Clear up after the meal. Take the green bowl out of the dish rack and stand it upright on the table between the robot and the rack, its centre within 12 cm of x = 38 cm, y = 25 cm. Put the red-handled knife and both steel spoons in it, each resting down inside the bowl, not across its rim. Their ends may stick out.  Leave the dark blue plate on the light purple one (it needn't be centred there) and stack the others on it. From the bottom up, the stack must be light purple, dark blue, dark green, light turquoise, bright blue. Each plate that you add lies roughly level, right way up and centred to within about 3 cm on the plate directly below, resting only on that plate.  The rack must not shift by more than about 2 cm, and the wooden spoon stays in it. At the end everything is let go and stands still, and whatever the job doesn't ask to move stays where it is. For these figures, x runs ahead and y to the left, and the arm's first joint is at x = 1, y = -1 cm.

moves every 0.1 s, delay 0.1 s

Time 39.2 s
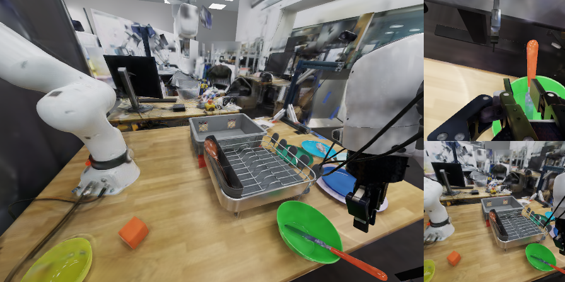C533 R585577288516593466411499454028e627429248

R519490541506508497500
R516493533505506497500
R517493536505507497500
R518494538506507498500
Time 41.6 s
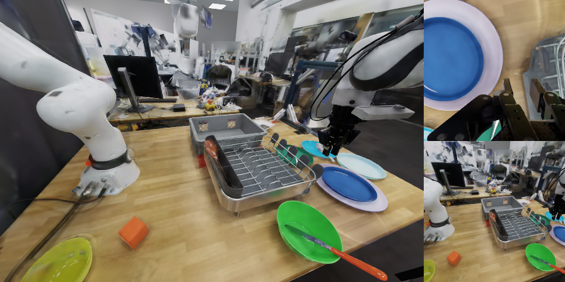C533 R609576348503599484400502493028e629438267

R508533551507507499500
R507530541506505499500
R507533542505505499500
R506535544506506499500
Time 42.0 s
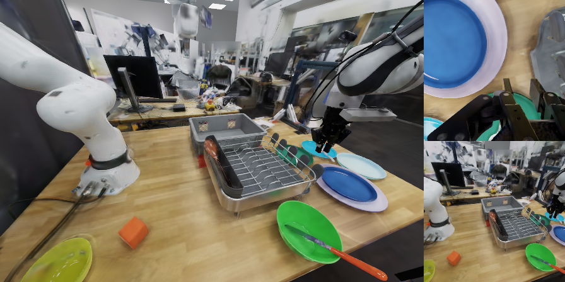C533 R612580358502599488400502500028e628443274

R505538549507507499500
R504533540506505499500
R503535539505506499500
R502535538505506499500
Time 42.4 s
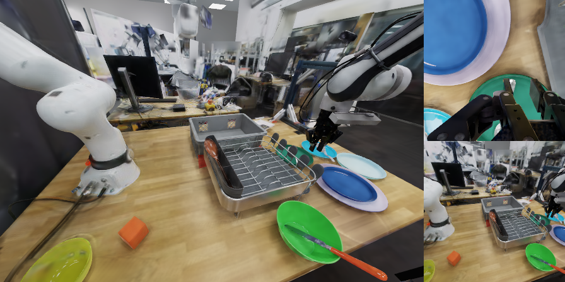C533 R614586368500600491400501505028e626449280

R501535538506507499500
R501535535506506499500
R500531529505505498500
R499529525504505498500
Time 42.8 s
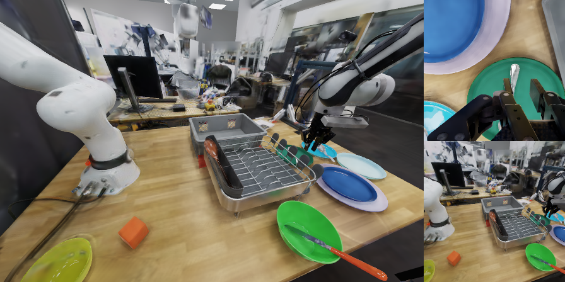C533 R615592376499600495401500510028e626455285

R498526522504505498500
R498524520504504499500
R499523518504504499500
R499522517504503499500
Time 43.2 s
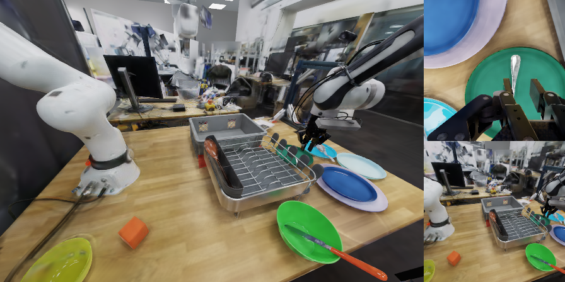C533 R615595380499600496401500513028e625460288

R500522516503503499500
R499522516503503499500
R499521514503503499500
R499519511503503498500
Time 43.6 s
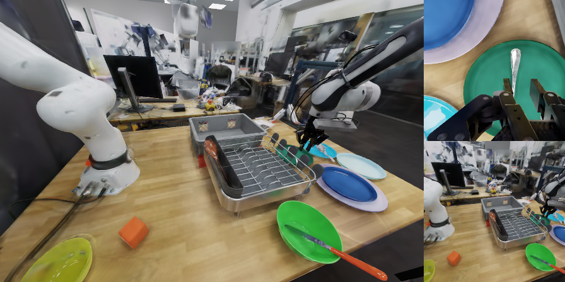C533 R615597383499600497401499514028e625462290

R499517509503502498500
R499516508503502498500
R499515507503502498500
R499515507503502498500
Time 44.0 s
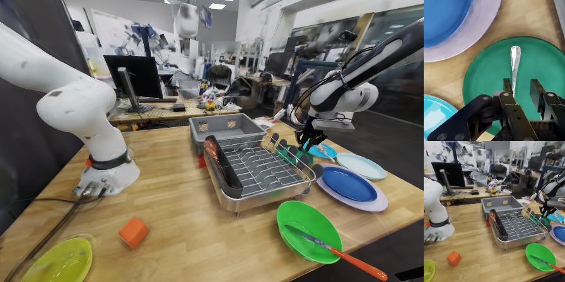C533 R615598384499600498401499515028e625463290

R499514505
R500510503
R500505502
hold
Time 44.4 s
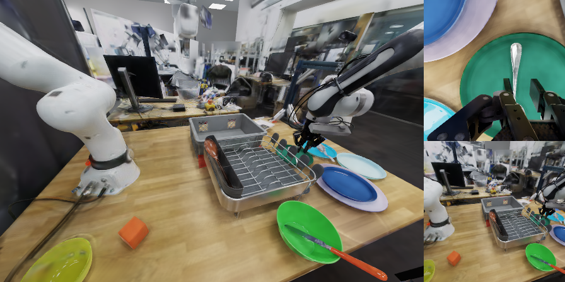C533 R615602385500600500402500517028e624466292

R501497501
R502497500
R503497499
R503498498
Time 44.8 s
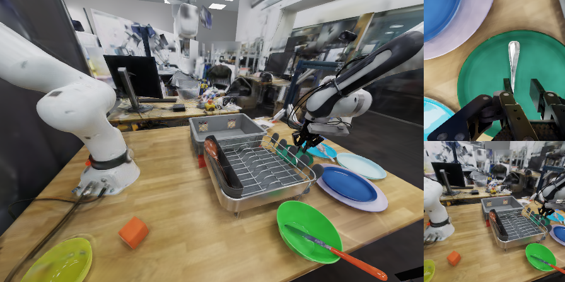C533 R614602386500600500401500517028e624466292

R502498497
R501498497
R501499497
R501499497
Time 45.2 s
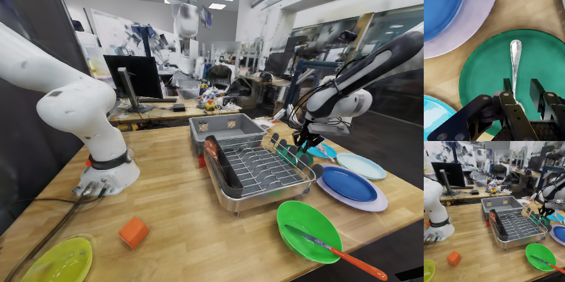C533 R615602386501600501401500517028e624466292

R501499497
R501499497
R500499497
R500499497
R499510497
R499518497
R498525499
R497522502
R496523505
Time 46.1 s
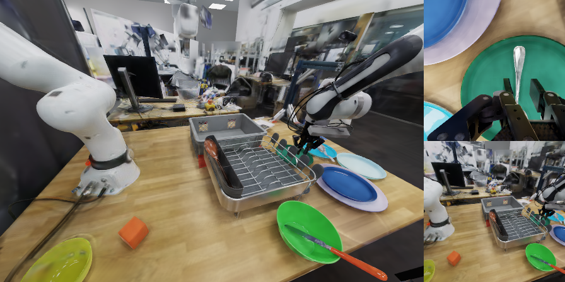C533 R615605384501600499401502517028e624467292

R496521508
R495520510
R495520511
R495519512
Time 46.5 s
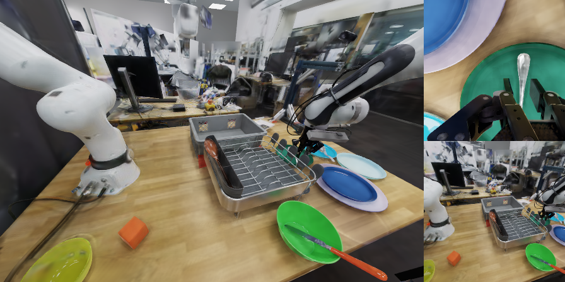C533 R616609383502600498401502517028e623469293

R495516512
R495515512502501502500
R494515512502501503500
R494516512502501503500
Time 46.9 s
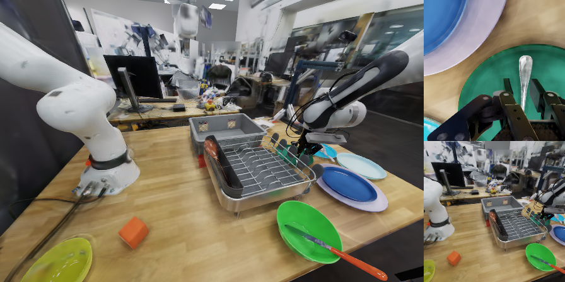C533 R616612383503600498401503516028e623471294

R494514512502501503500
R495512512502501503500
R495510512502501503500
R495508512502501503500
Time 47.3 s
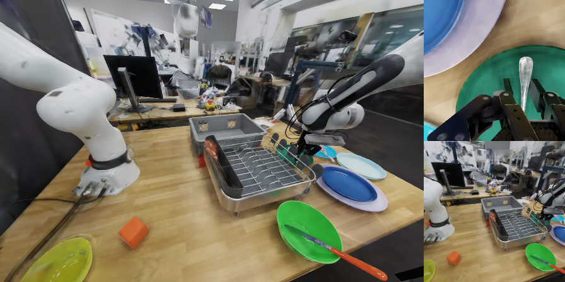C533 R615613383503600498401503516028e622473295

R495508511502501503500
R495508511502501503500
R496508509502501503500
R498506507
